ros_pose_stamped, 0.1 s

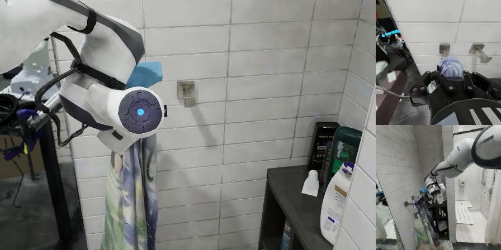R 555 422 426, 28 85 -45, 95 -32 -2, 53. Camera 253 -379 860, 43 76 -48, 87 -49 0
pose: {position: {x: 0.5553, y: 0.4219, z: 0.4260}, orientation: {x: -0.696, y: -0.491, z: -0.423, w: 0.311}}
gripper: {position: 0.0525}

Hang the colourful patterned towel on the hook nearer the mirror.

pose: {position: {x: 0.5518, y: 0.4222, z: 0.4375}, orientation: {x: -0.689, y: -0.488, z: -0.437, w: 0.309}}
gripper: {position: 0.0127}
